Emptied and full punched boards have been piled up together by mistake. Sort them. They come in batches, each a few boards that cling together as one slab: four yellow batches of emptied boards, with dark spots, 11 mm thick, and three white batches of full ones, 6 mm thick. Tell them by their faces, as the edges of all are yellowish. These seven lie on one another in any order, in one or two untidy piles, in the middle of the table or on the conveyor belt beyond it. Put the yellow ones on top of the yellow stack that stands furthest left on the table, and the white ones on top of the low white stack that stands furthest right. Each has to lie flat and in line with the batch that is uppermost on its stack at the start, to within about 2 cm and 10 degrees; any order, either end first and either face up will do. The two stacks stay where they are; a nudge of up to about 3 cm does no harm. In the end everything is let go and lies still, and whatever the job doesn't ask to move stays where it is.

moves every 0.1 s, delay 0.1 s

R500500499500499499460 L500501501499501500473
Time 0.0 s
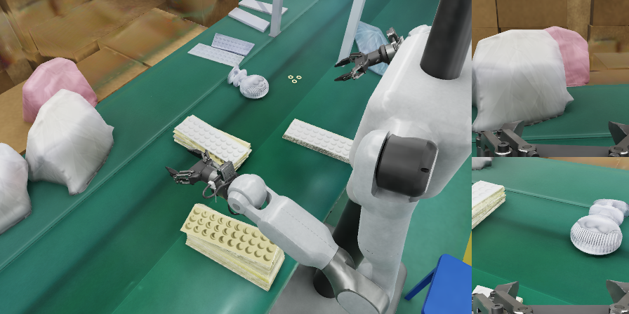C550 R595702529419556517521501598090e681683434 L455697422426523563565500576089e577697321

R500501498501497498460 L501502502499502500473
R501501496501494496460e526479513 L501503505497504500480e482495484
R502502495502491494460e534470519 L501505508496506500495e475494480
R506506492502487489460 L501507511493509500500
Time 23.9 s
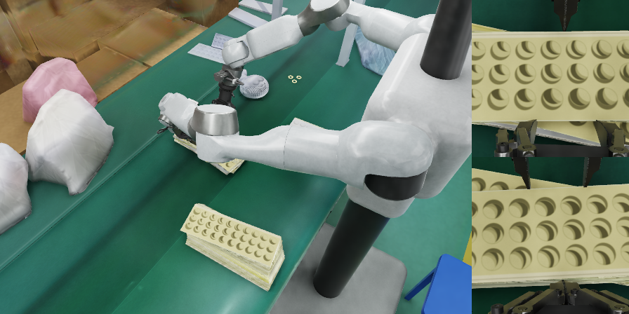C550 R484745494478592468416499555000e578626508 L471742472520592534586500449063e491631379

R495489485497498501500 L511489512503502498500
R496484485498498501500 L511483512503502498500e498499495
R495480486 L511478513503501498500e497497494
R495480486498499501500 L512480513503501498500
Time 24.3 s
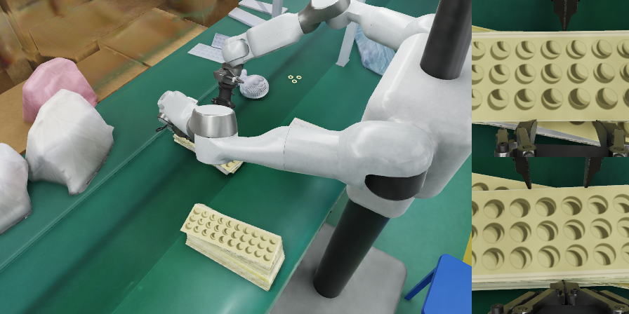C550 R484741494478592468416499554000e578624509 L471739471521591535586499450063e490630378

R496483486497498501500 L512482513503502499500
R496488485497498501500 L511488512503502499500
R495492485497498502500 L511492512502502499500
R495494485497499502500 L511494511502502498500
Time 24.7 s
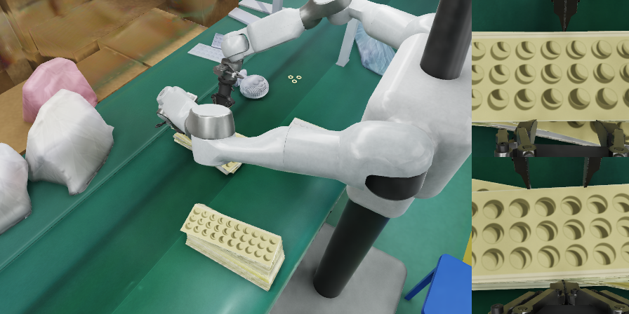C550 R484738494478592468416499554000e579622510 L471736472521591535586500449063e489629376

R496495485497499501500 L511494512502502498500
R496495485498498501500 L511495512503502499500
R496495486498498501500 L511495512503502499500
R495495485498498501500 L511495512502501498500
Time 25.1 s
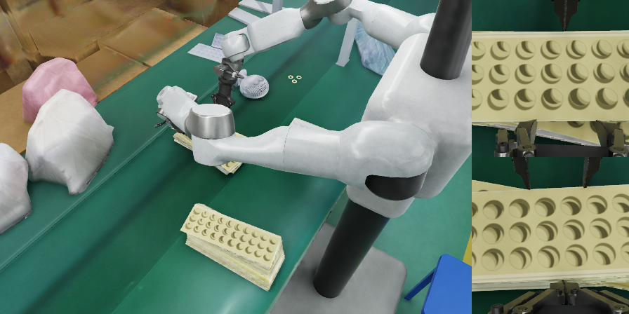C550 R484738495478592467416499555000e579622510 L471736472520591535586500449063e489629376

R496496485497498501500 L511495512502501498500
R496496485497498501500 L511495512503502499500
R495496485498498501500 L511495512503502499500
R495496484 L511495511502502498500
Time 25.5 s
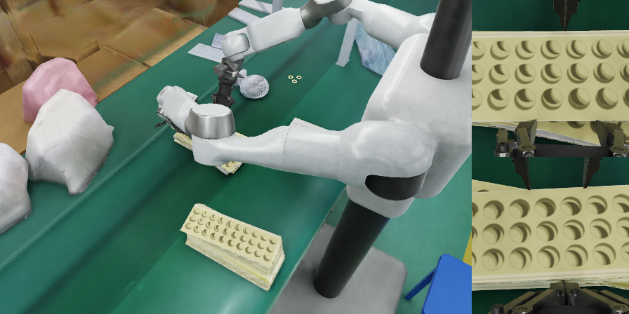C550 R484738495478592467416499555000e579622510 L471735472521591535586500449063e489629376

R495496484498498501500 L511495511502502498500
R496496485498498501500 L511495512503501499500
R496496485498498501500 L511495512503501499500
R496496484497498501500 L512495511502502498500
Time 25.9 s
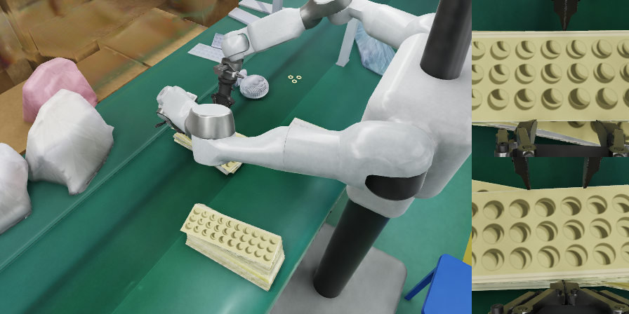C550 R484738494478592467416499554000e579622510 L471736472520592535586500449063e489629376

R496496484497498501500 L511494511502502498500
R495496485 L511494512503502498500
R496492482498499501500 L511492509503502499500
R496489478497498502500 L512489504
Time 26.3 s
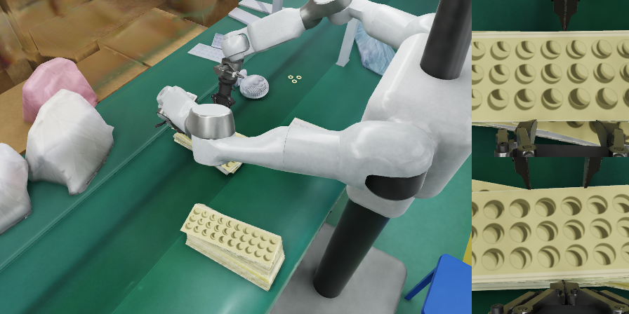C550 R484738494478592468416499555000e580621510 L471735471521591535586500449063e489628374

R498484468496497502500 L514484495502501499500
R500482462496497502500 L516481488
R502484454496497503500 L517484481502501499500
R504488451495497503500 L519488477502500499500
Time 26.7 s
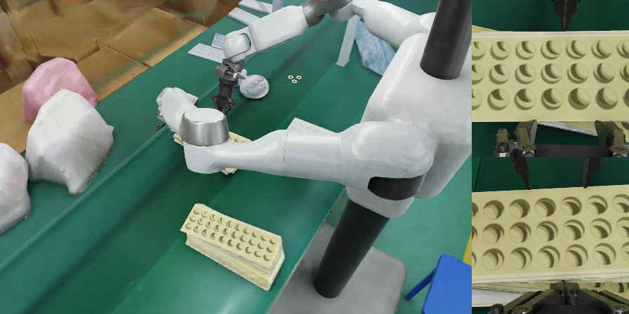C550 R485734484476591465416498554000e582619512 L472731461519592535587500451063e485624363

R505491455495497502500 L519492481
R505492455495497502500 L518493482
R504493452495497502500 L517493478501501499500
R505493448495496502500 L518494473
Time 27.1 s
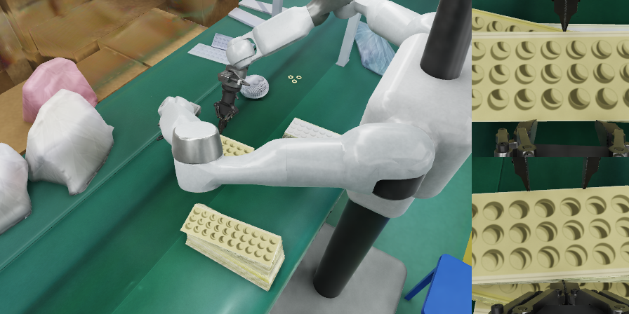C550 R488733471475589462415499552000e584619513 L475730448518592534588500452063e484621351

R504494463496497501500 L516494489
R504494463496497502500 L516495489502501499500
R504494457495497502500 L515494482
R506494447494496502500 L518495472501501499500
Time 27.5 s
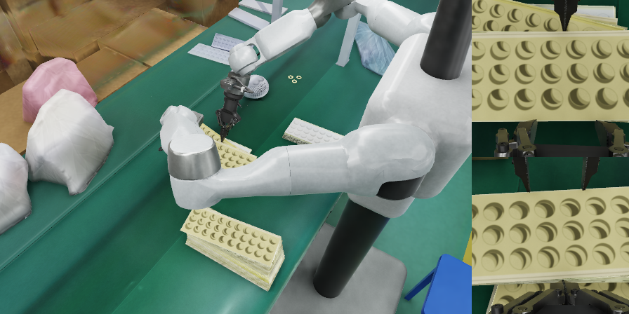C550 R489733462475588460414499551000e584619513 L477730439518592534589500454063e484619342

R503494462496497501500 L515495488
R504494462496497502500 L515495488
R504493456496497502500 L514495481502501500500
R506493448495497502500 L517496472
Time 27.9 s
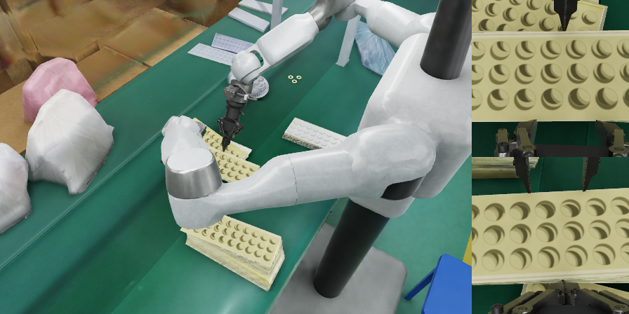C550 R492733449474587457413499550000e584621513 L480730426516593533589501455063e485617330

R504494462496497502500 L514495487
R504494462496497502500 L514495487501501499500
R504493457496497502500 L514495481
R506492448495496502500 L516496471501500499500
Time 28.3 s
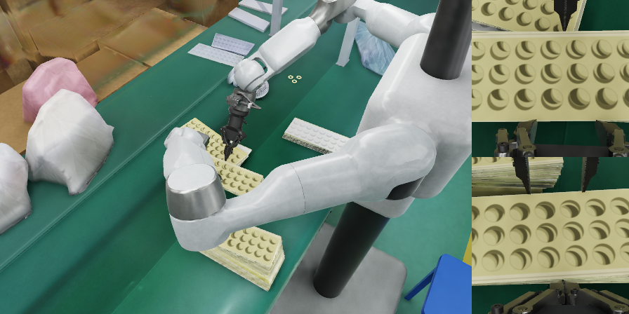C550 R493733438474585455413499549000e583623512 L482730415515593533590501456063e488616320

R504493462496497502500 L514496486
R505493463496497502500 L514496487
R505492457495497502500 L514495480502501499500e509491479
R507492448495496502500 L516497471e513491473
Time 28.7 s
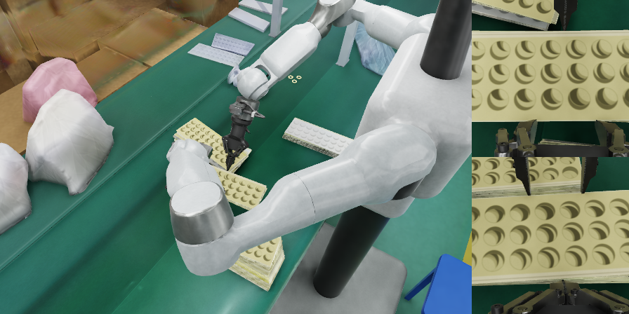C550 R495733429473584452412499548000e581625511 L484730406515593532590500457063e491615312

R504493463496497501500e489499493 L513496486
R505493463496497501500e489498493 L513496486501501499500
R505492459496497503500 L513495481
R507492450495496503500 L516497472501500499500
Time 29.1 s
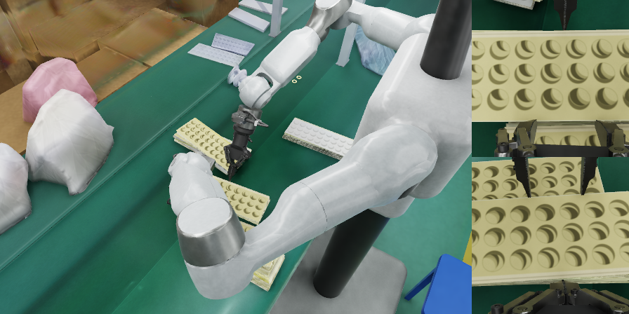C550 R497733418473582450411499546000e578626509 L486730395514594532591501458063e496613302

R506493463496497501500 L514497486
R505493464496497501500 L513496486
R505492457496497502500e486501489 L513495479501501500500
R507492451495497502500e484502487 L516497472
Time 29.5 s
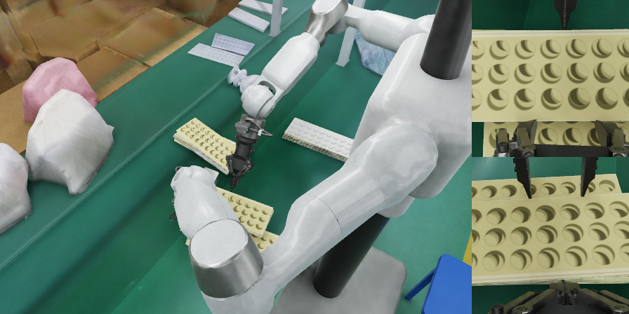C550 R499733405473580446411500545000e575629505 L488730382513594531592501460063e504613291

R508494452496496503500 L516498474
R507495452495497503500 L516499474502500499500
R506495465496497502500 L514499486
R504496472496498501500 L512502494
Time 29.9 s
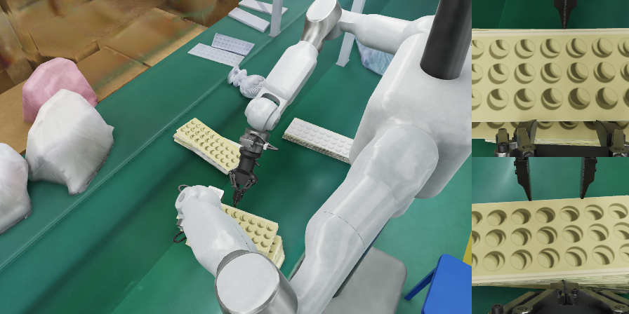C550 R501734394473578444410500543000e571631502 L491731370512595530592501462063e512614282

R502499473497498502500 L509503495
R502501475497498501500e491505490 L510506497
R502501481497498501500 L509507502
R500499485497498502500 L507505507
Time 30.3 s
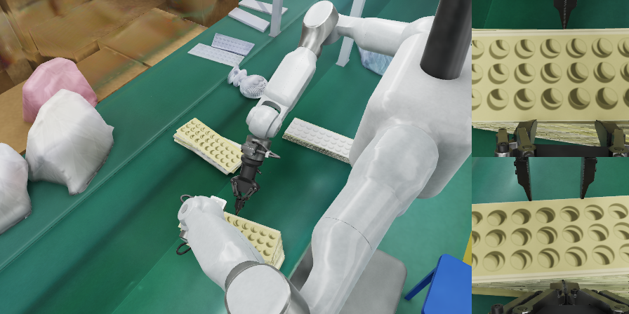C550 R502738390473578443410500543000e569633500 L492734367512595530592501462063e514614280

R500498486497498502500 L507503508
R500497490498499501500 L506501507501501499500
R500497493 L504500505
R501498497499499500500 L503500502500500499500
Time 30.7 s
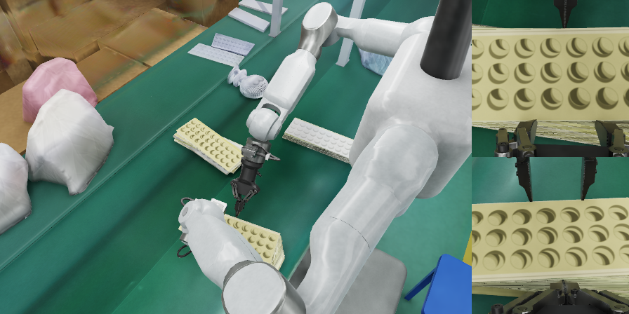C550 R502739390473578443409500542000e569634499 L492736367511595530592501462063e514614281

R502500500500500500500 L501501498
R503498504 L500499495
R505496507 L498497492
R503490509 L496491494
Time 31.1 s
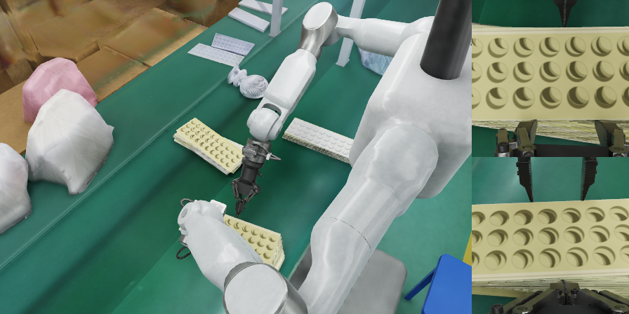C550 R503738391473577443409500542000e570633500 L492735365513595530592500461063e515615280

R502485508 L496485496
R501482505 L497482500
R500482503 L499483501
R500489502 L499489502
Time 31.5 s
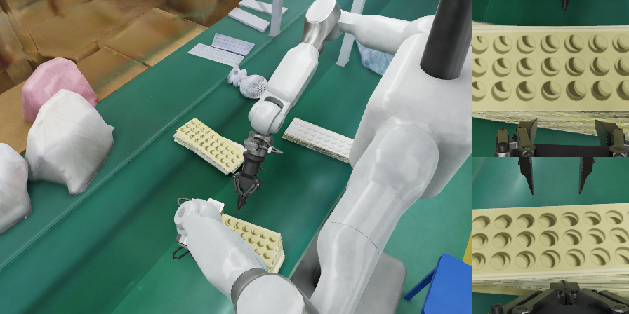C550 R503731392473577443409500542000e571630502 L491729364513595530592500462063e519615277

R499496502e498492500 L499496502
R500500502e498494499
hold
hold
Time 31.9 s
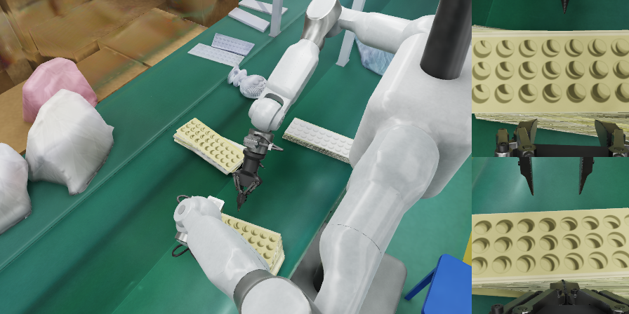C550 R503731392473577443409500542000e571628503 L491728364512595530592500462063e519615277

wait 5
R500500506 L499500506
R499501511501501499500 L498500511500501500500
R496501524502503499500 L494500522500503500500
R494500533502504499500 L492501530500504499500
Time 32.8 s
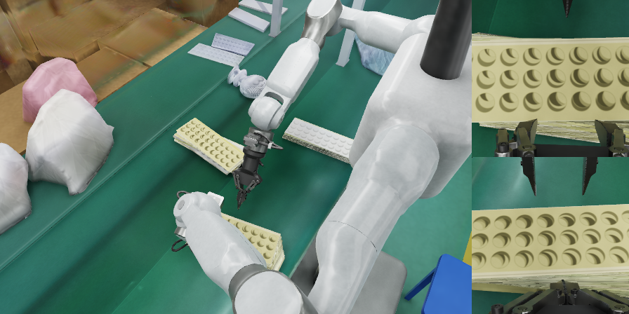C550 R503731397473579444410500544000e572626504 L490728371514594530591500459063e513614282

R495500531502503499500 L492501525500503500500
R494500531502503499500e507484507 L491501524500502500500
R493500534503504499500e507483507 L492502529500503500500
R492500540504505499500 L489500536501504500500
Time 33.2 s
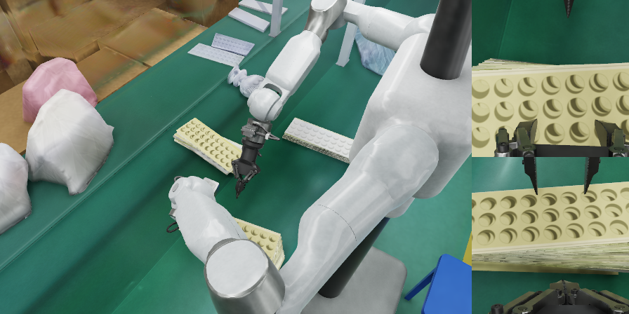C550 R501731409472581448412500547000e575622507 L487728383515594530589500455063e504612291

R494500528502503500500 L493501522
R495500528501503499500 L492501522500502500500
R495500532502504499500 L492502528500503500500
R492500539503505499500 L490500536501504500500e481505530
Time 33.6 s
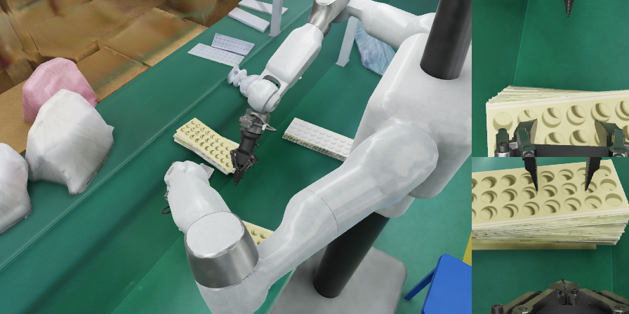C550 R500731420471582451414500551000e578618510 L484728394517594530587500451063e496612302

R495500527502503499500e505488504 L492501522e489506518
R494500528502503499500e504488503 L493501523501502499500
R494500532502504499500 L492501529501503499500
R492500538502505499500 L490500537501504500500
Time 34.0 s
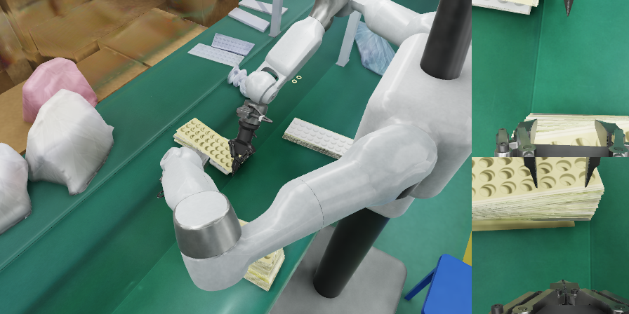C550 R498731429471584454416500554000e580615511 L482728404519593531586500448063e491613310

R495500527502503499500 L492501523
R494500527502503500500 L493502522500502500500
R494500531502504499500 L492503528500502499500
R493501539502505499500 L491501537501503499500
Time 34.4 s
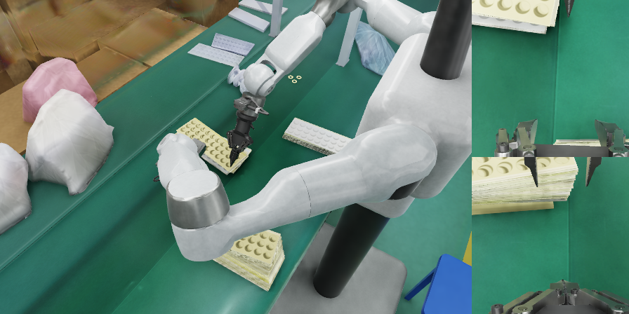C550 R496731442470586458418500558000e583613513 L479728417520593530583500445063e487614323

R495501528502503499500 L492501523
R495503528502503499500e502493501 L492504522500502500500
R495504531502504499500 L492506528500503499500
R493505537503504499500 L492505537501504499500
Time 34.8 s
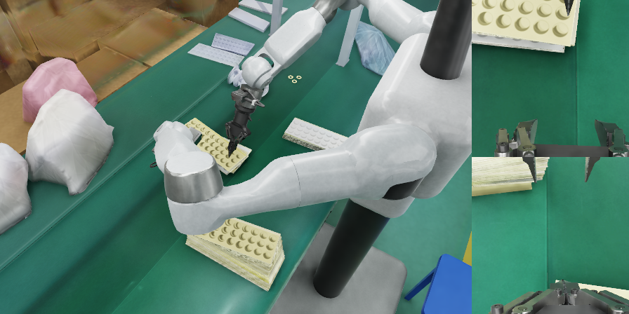C550 R495732452470587461421500561000e585612514 L477729427522593530581500442063e484616333

R495503526501503499500 L491504523e498512521
R495504527501503499500 L491506523501502500500e499513521
R495505531502504499500 L491508528501502500500
R494507538503505498500 L491508536501503500500
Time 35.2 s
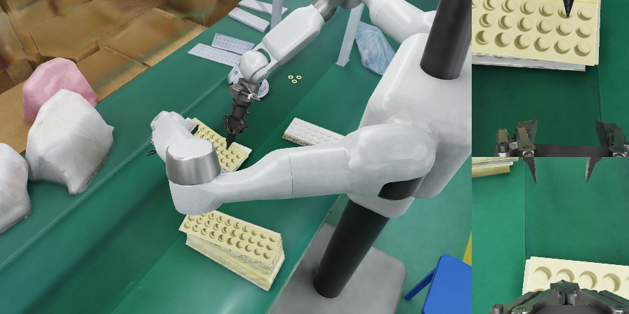C550 R493734464470589465424500564000e585611514 L473731440524592530578500438063e484620346

R496506527502503499500 L492505524
R495506527502503499500 L491506523500502499500
R496507529501503498500 L491507528500503499500
R494508535502504498500 L491508534500503500500
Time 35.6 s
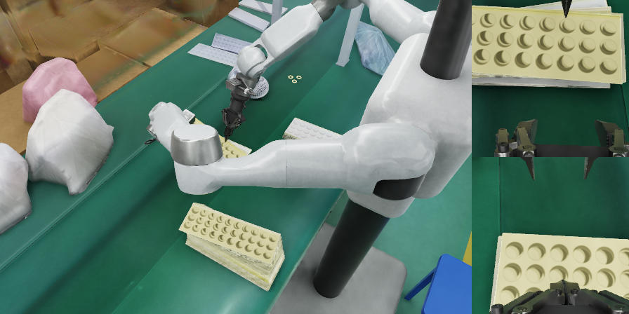C550 R492736473471590468426500567000e585611514 L471733450526592530576500435063e484623357

R496506525502503499500 L491506523
R497506520 L491506519501501500500
R497505517501502499500 L492506517
R497506519501503499500 L495505517500501499500
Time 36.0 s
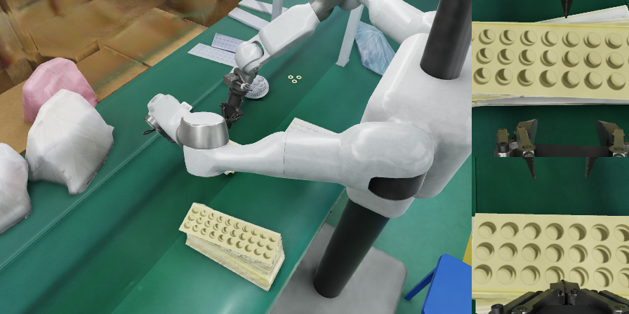C550 R490738483471591471428499570000e585612514 L469735459526592530574501433063e487627369

R498504513 L495504513
R499504512500501499500 L494503510500501500500
R499503510 L496503507e506511510
R499502505 L497503504e504510504
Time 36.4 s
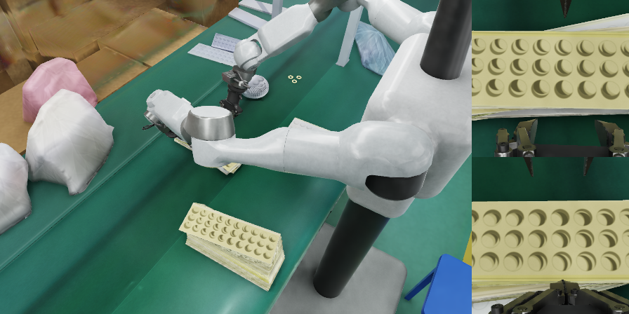C550 R489739488471591472430500571000e584613513 L467736464527592529573500431063e490630376

R499502504501501500500 L499503504
R499502504 L499502504
R500502505 L499502505
R500502505 L499502504
